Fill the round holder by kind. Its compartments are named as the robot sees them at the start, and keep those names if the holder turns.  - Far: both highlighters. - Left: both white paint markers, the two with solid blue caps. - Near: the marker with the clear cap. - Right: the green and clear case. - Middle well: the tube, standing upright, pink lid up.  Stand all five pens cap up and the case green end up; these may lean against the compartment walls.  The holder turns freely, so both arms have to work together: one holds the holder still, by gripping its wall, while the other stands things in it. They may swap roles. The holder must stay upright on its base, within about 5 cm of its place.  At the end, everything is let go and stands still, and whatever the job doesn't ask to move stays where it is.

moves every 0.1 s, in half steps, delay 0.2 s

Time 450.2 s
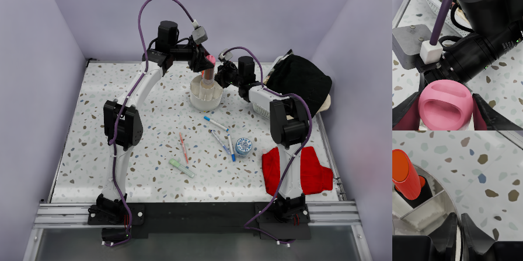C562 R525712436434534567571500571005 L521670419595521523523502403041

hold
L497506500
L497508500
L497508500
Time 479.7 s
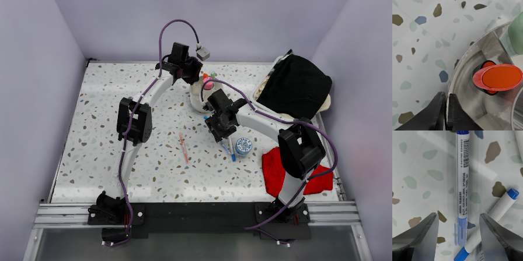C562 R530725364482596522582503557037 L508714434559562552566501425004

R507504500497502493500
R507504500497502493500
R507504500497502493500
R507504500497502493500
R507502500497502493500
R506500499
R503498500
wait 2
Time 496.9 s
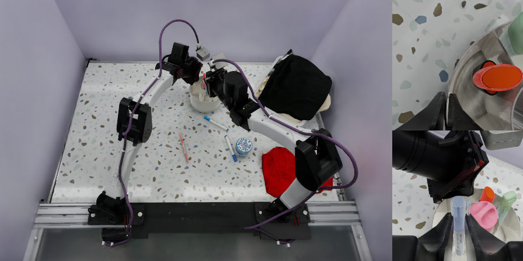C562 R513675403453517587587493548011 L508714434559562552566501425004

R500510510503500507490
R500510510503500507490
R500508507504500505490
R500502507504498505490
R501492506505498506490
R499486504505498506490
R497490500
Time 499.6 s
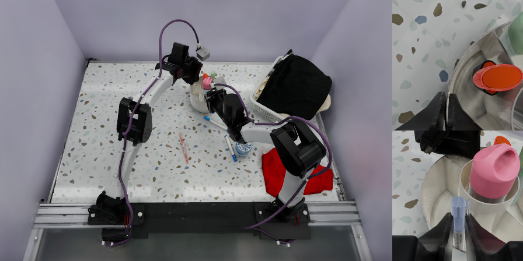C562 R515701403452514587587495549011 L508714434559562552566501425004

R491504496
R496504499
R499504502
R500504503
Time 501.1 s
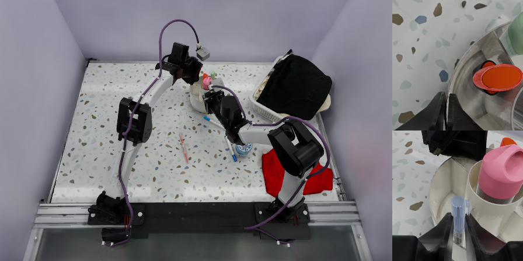C562 R513701402453513587588496548011 L508714434559562552566501425004

hold
R498504499497500498520
R500504500497500498520
R501504498497500498518
R497492500
R497482500
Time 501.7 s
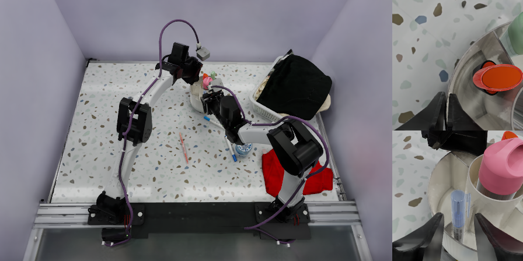C562 R513703402453516587588495548029 L508714434558562552566501425004

R496478502507498505500
R498478503507498505500
R497460500510498507500
R498442496513498509500
R501424491515498510500
R504408483518498513500
R512410472514498512500
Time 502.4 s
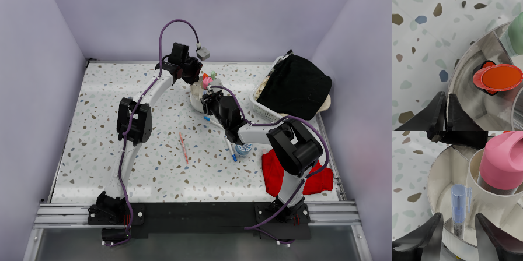C562 R514704402453517587588495548030 L508714434558562552566501425004

R522428462504498508500
R531474456484498499500
R538518453464498489500
R548572438437500478500
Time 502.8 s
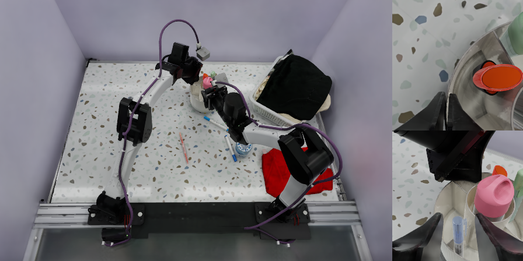C562 R514688400452506588588497548030 L508714434558562552566501425004

R560606425418502470500
R568612409408504468500
R577606400404506467500
R583612392396510464505
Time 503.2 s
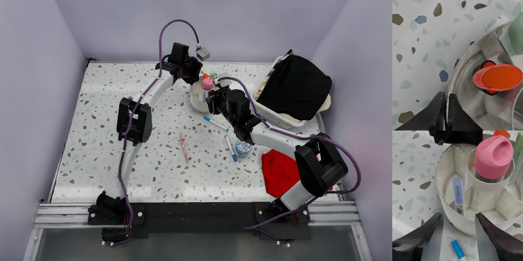C562 R518692393454525585588500548030 L508714434558562552566501425004

R585620381390512462505
R587616375385518462505
R590618368381522461500
R586608372385524462500
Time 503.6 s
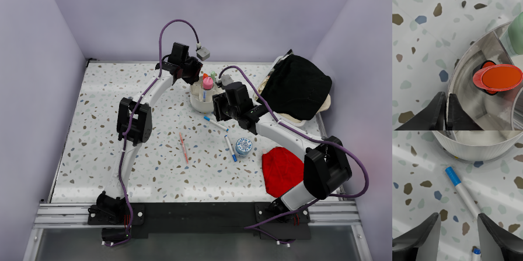C562 R528702382465567565591506542034 L508714434558562552566501425004

R582590379393526462500
R561576409416520471500
R542568436434516476500
R525556457458508483500
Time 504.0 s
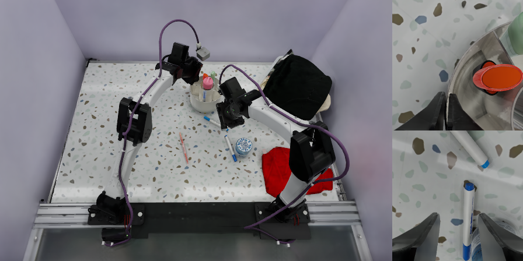C562 R537716371485594529596507528035 L508714434558562552566501425004

R513542478475502490500
R513526478485502494500
R514518476488502496500
R516514477488502496500
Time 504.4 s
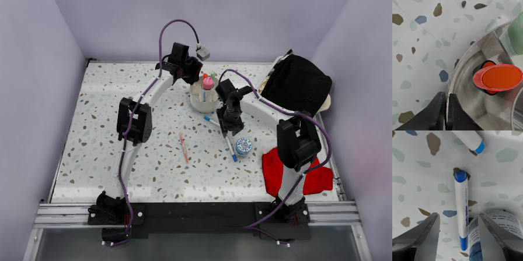C562 R539724368493599513597503524035 L508714434558562552566501425004

R516514477488502496500
R516514477488502496500
R516514477488502496500
R516514477488502496500
R514514476488502496500
R513514478490500498500
R511512481490500498500
R509508487494500498500
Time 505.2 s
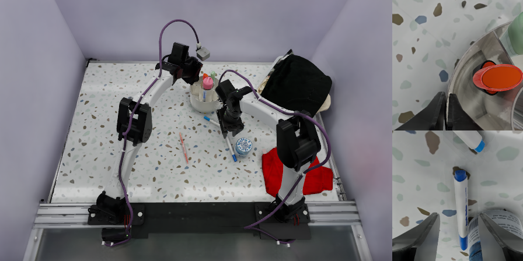C562 R539724367494599511597503524035 L508714434558562552566501425004

R503504495
hold
hold
hold
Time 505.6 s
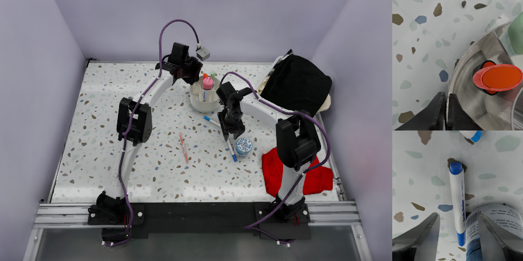C562 R541726365495600508597503523035 L508714434558562552566501425004

hold
R492476511515496506500
R486452520534494511500
R484440523546490518500
R483424532558490521500
R480436532553490518500
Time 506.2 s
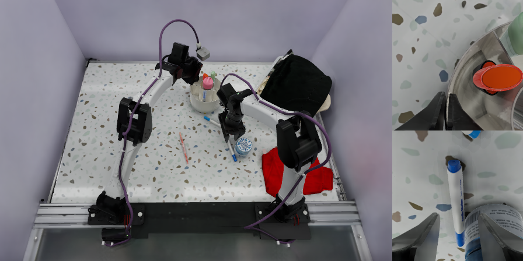C562 R541726363494599509597504524035 L508714434558562552566501425004

R482460526541490511500
R484502526522492500500
R488532524506494495500
R488530524502496494500
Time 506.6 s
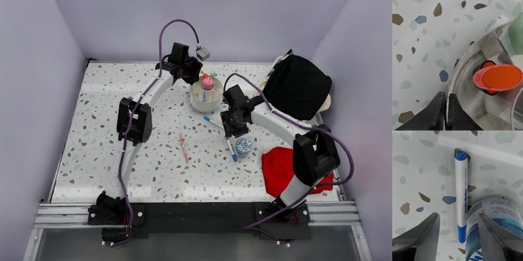C562 R541720363486596526596507527035 L508714434558562552566501425004

R490528522500498493500
R492508519505498496500
R493492517508498499500
R492486519510496500500
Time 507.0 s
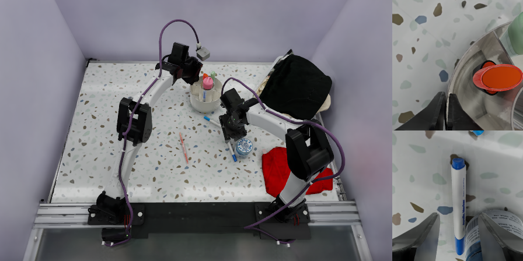C562 R541726363489597520596505527035 L508714434558562552566501425004

R492486519510496500500
R492486519510498500500
R492486519510498500500
R492486519510498500500
R492486519510496500500
R490486518509496501500
R491488516509498501500
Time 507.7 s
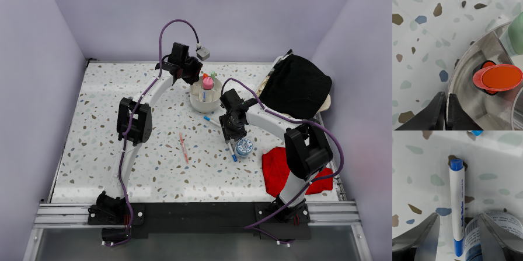C562 R541727363490597521596504527035 L508714434558562552566501425004

R492490511506498502500
R495494507
R497496505
R499496502
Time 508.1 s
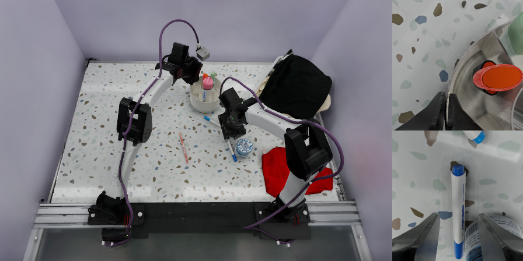C562 R540726365490597523596503528035 L508714434558562552566501425004

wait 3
R499512502497500498500
R498526503493500495500
R498542503489500495500
R500556500484500491500
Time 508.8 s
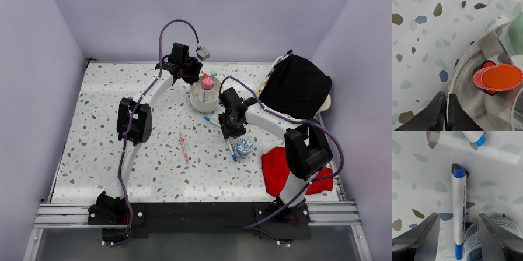C562 R540725365489596524596503529035 L508714434558562552566501425004

R503560495484500491500
R505550493486500492500
R506538487489502495500
R509530484489502495500
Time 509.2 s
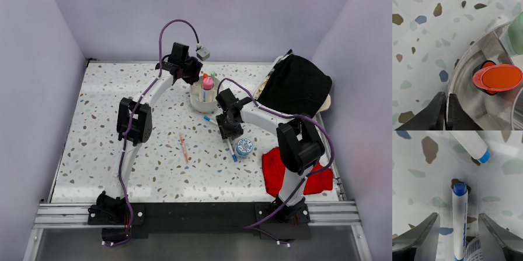C562 R540731366492598519596502529035 L508714434558562552566501425004

R506522487493502495500
R507518490493502495500
R507518490493502495500
R505518489492502497500
R505518489492502497500
R505518489492502497500
R505518489492502497500
R505518489492502497500
R505516489492502497500
R504510491
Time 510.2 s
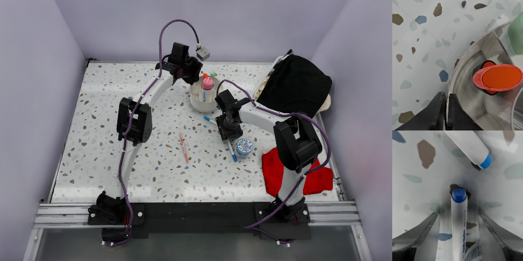C562 R540733366493598517596501529035 L508714434558562552566501425004

R506510492
R504510491
R506510492
R506510492
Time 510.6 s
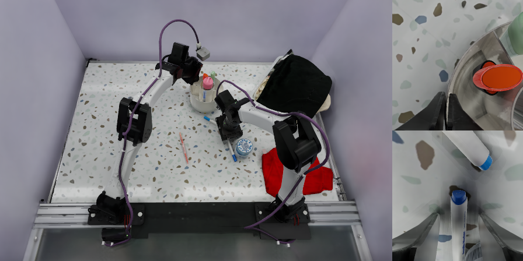C562 R540734366494598517596501529035 L508714434558562552566501425004

R506510492
R506508492
R506508492
R506508492
R506508492
R506508492497500498465
R506508492497500498465
R503508492497500498477
R503508492498500499489
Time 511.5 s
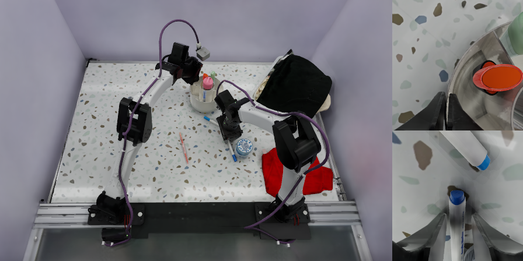C562 R540734366495598517596500529018 L508714434558562552566501425004

R503508492498500499489
R503508492498500499489
R502494494502500501490
R501480498505500503490
R493464495509502508490
R489448492512502514490
R468436487513508524490
R445424488514512532490
R413444478503512534490
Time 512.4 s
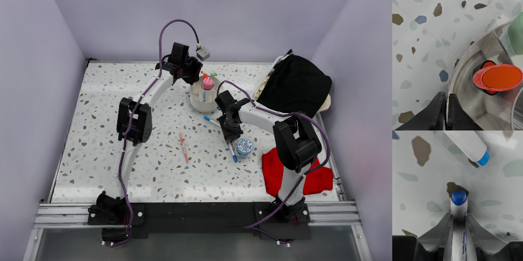C562 R540733364494598517596501528012 L508714434558562552566501425004

R391474463491512530490
R392490459492476514490
R399494466501444498490
R408490478510416485490
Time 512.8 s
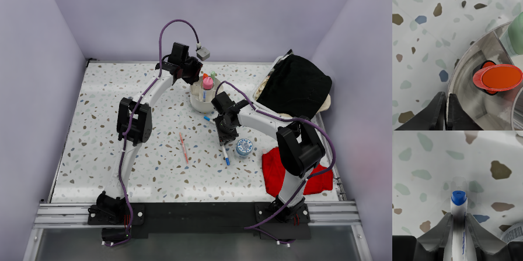C562 R531730360485598515596511524012 L508714434558562552566501425004

R417484486516398480490
R432486499519414484490
R448490508518434488490
R472496512513462495490
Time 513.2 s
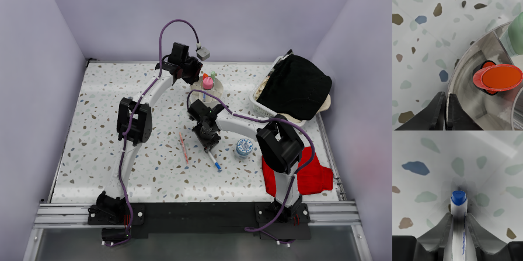C562 R515733354486599509582507557012 L508714434558562552566501425004

R480504511510482502490
R490502508508492503490
R494500505505496503490
R494500505505498503490
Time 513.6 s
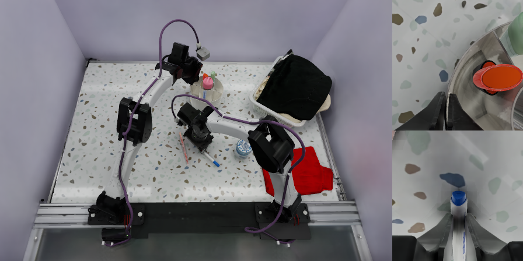C562 R511734353488599509570502571012 L508714434558562552566501425004

R494500505505496503490
R494500505505496503490
R494500505505496503490
R494500505505496503490
R494500505505496503490
R494500505505496503490
R494500505505496503490
R494500505505498503490
R494500505505496503490
R494500505505496503490
R494500505505496503490
R494500505505498503490
R494500505505498503524
R494500505505498503524
R495500507505498503521
R502502511
R503502509
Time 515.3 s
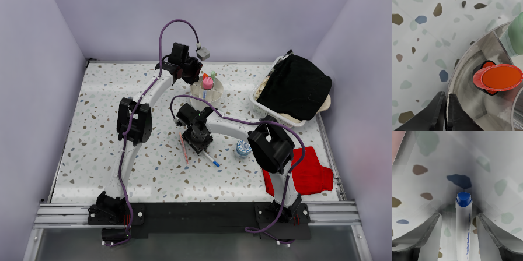C562 R510734353487599509570503571033 L508714434558562552566501425004

R501502508
R501502508
R499486512508498503500
R497470515511498508500
R499448519515498513500
R498428523519498518500
R509408528521496522500
R516388536524494524500
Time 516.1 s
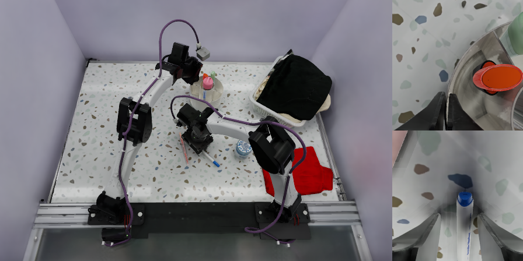C562 R510733353485598510569503572034 L508714434558562552566501425004

R540390562529486528500
R554402584531476529500
R581422605535466527500
R593434618539460525500
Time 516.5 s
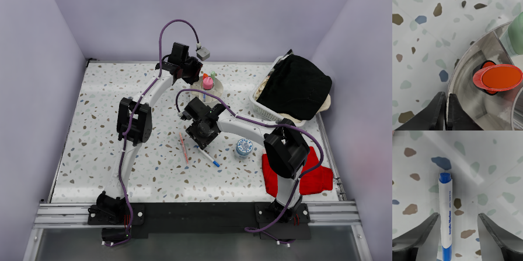C562 R514724358477595519567502574034 L508714434558562552566501425004

R589462606535462520500
R577480593530464516500
R545494565519474511500
R521502544510482510500
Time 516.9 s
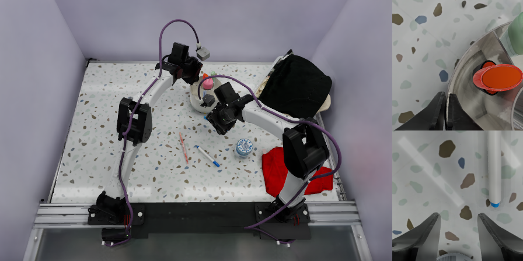C562 R533722374469591527560497580034 L508714434558562552566501425004

R496502527504490508500
R489504516499496504500
R487496505498498503500
R490486500
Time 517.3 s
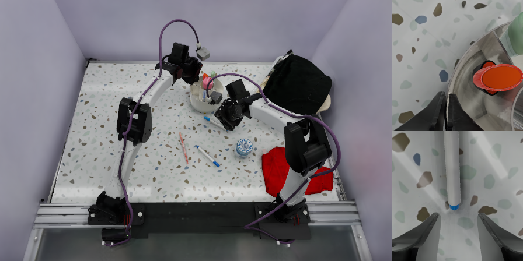C562 R538725380467590527555495583034 L508714434558562552566501425004

R492476504503500507500
R491474506503500507500
R491474506503500507500
R491474506503500507500
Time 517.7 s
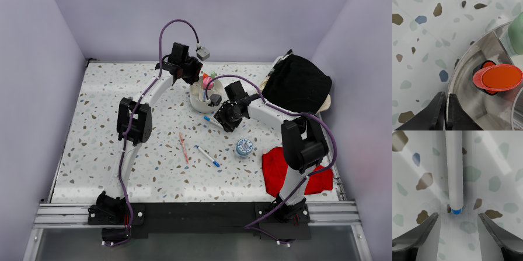C562 R538728379467591525555496583034 L508714434558562552566501425004

R491474506503500507500
R491474506503500507500
R491474506503500507500
R492474504503500507500
R492476504504500505500
R495478504
R498482503
R499484502
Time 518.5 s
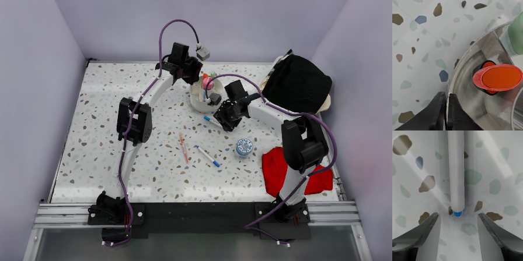C562 R537727380466590525555497584034 L508714434558562552566501425004

R500492500
R500498500
hold
R501504498
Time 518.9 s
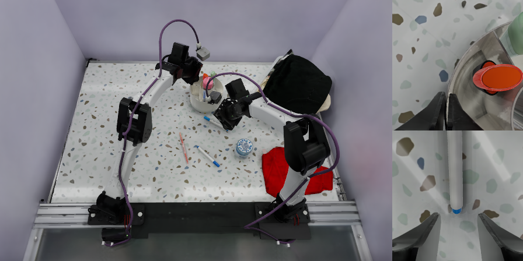C562 R537724380465590527555496584034 L508714434558562552566501425004

R501504498
R501504498
R503504500
R503504500
R501504498
R501504498
R501504498
R500518497495500497506
R497534498491498496506
R498546499489498495500
R500560500486500492500
R501558498486500492500
